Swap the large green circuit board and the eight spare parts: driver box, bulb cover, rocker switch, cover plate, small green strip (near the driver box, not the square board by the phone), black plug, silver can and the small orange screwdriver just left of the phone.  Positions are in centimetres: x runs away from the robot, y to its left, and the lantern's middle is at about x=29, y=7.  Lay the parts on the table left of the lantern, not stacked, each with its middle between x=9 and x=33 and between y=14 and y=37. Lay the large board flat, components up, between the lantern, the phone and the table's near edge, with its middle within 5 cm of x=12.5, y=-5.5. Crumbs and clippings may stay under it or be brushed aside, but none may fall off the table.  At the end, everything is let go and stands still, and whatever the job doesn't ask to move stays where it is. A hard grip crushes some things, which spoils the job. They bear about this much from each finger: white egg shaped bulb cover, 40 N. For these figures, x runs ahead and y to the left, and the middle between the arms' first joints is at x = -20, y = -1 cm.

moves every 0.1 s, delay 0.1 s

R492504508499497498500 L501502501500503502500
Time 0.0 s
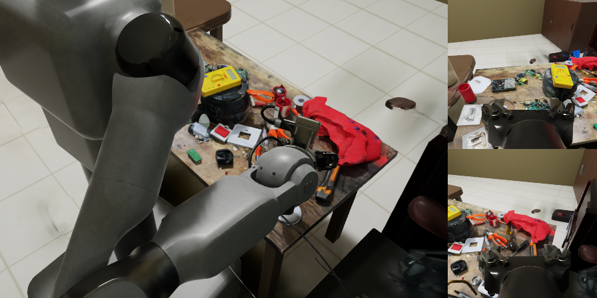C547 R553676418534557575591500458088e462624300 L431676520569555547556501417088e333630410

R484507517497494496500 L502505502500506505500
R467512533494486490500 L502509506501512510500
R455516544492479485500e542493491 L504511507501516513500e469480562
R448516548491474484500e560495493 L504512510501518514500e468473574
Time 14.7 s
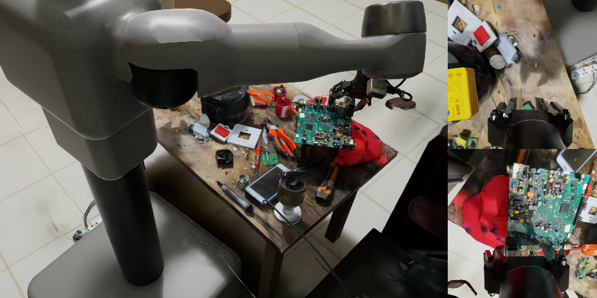C547 R589707484486593533402482510074e566590390 L465725509515598512404517479038e432567522

L512493480513534502508
L515492480513534502506e539499478
L516492482514534502507e534501479
L519492480513534501505
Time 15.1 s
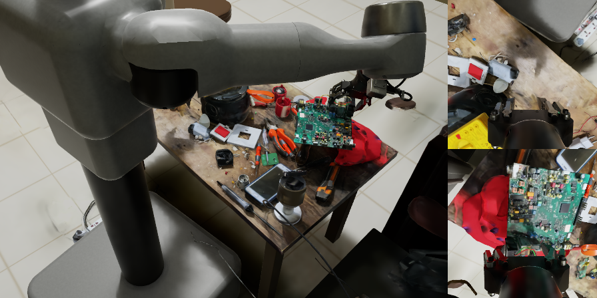C547 R589707484486593533402482510074e566590390 L472722502522595523406514531047e449565513

L521493480512532501500
L522494485513531502500e513508492
L520500491509521501500e501513504
L516506493504512500500
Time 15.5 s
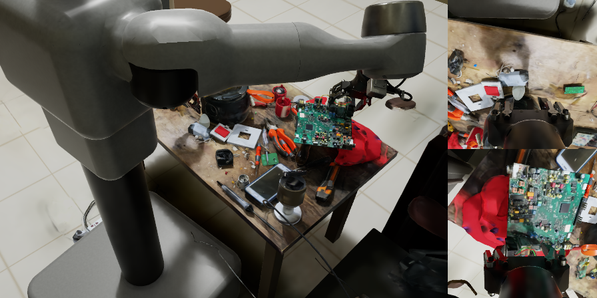C547 R589707484486593533402482510074e566590390 L481720496531591527427504568050e458567507

L509505499502506500500
L503502500e498503502
Le496502504
hold
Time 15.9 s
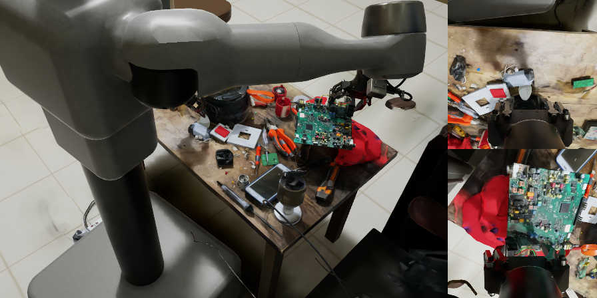C547 R589707484486593533402482510074e566590390 L483721496532591528431503572050e458570508

hold
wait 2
L503511503500499502500
L506521506500499503500
L511530510e492531513
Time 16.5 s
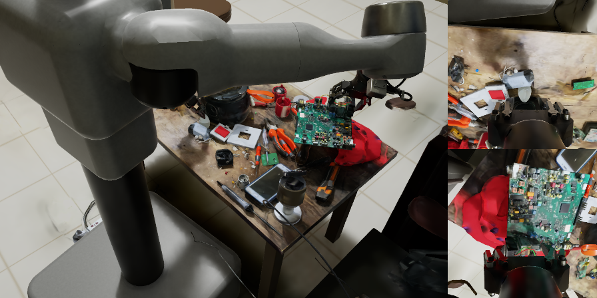C547 R589707484486593533402482510074e566590390 L484725497530591527430502572050e458573509

L512534512e486538518
L508526509499499500488
L506514505500499500488
L504505503500500499479e486512511
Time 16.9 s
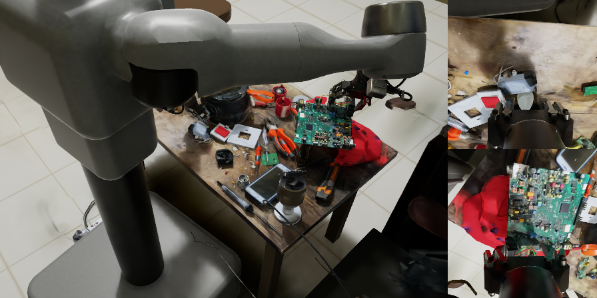C547 R589707484486593533402482510074e566590390 L487735500529592527430501571041e454583513

L501502501500500499485e481512514
L498501500500499500491
L499501500500499501494
L499501500500500500494
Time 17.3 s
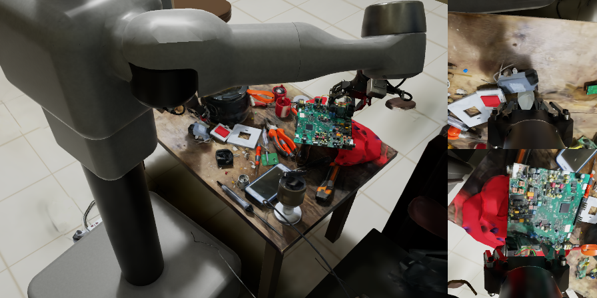C547 R589707484486593533402482510074e566590390 L488735500530591528430501571033e451586516

L499501500500500500494
L499501500500500500504
L495493502500500500490
L490485504
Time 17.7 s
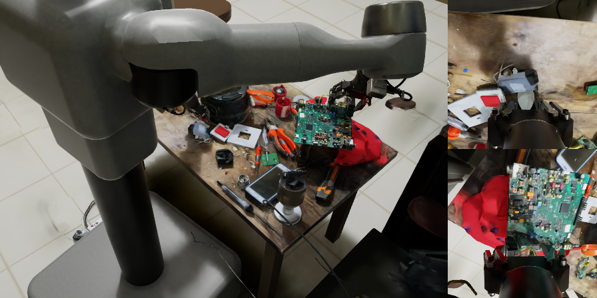C547 R589707484486593533402482510074e566590390 L487735500530591527430502571033e449585517

L489478498e477488513
L490475491e474491515
L494485489
L499493494
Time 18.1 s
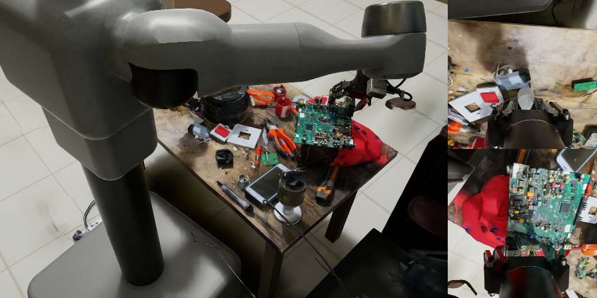C547 R589707484486593533402482510074e566590390 L483727499530592527430501571033e444582520

L501498500
L501498501
L502498501
L502498501
hold
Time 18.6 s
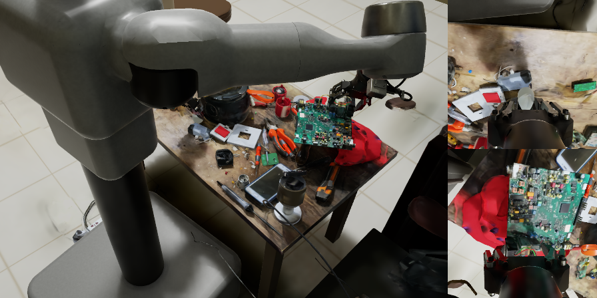C547 R589707484486593533402482510074e566590390 L483727499530591527430501571033e443581520

hold
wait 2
L490498506500501500490
L480496512500502500490
L470504530500504501490e459497518
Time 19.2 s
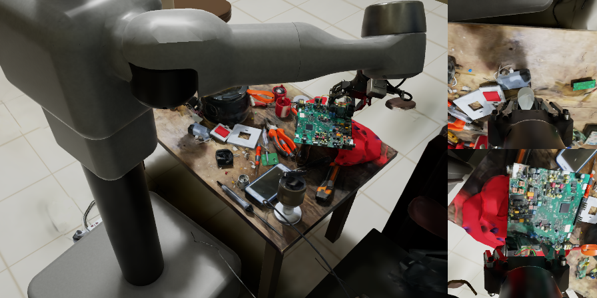C547 R589707484486593533402482510074e566590390 L480726501531591527431502573033e439580522

L469513543500506501490e451502520
L476521537
L489524520
L497518505
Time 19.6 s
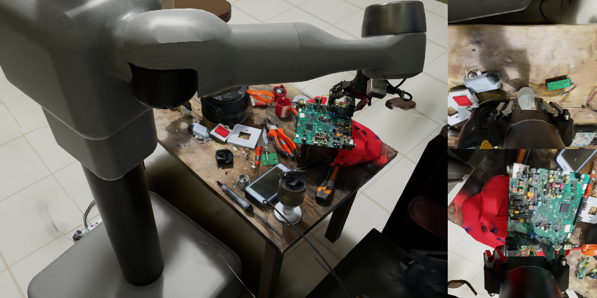C547 R589707484486593533402482510074e566590390 L473732513532591525435502576033e428582527

L498512503e490514504
L499506500500501500514e487510504
L499503500500500500512
L500501500500500500509
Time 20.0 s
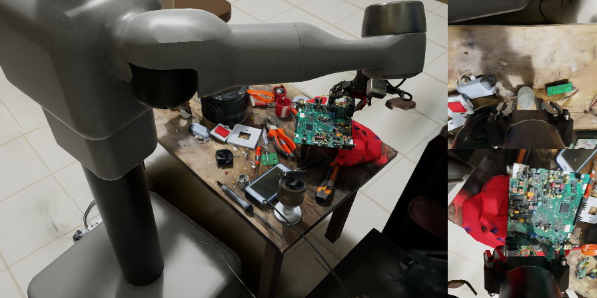C547 R589707484486593533402482510074e566590390 L472734514532591525435501576042e425586528

hold
hold
hold
L496491497
L492481493
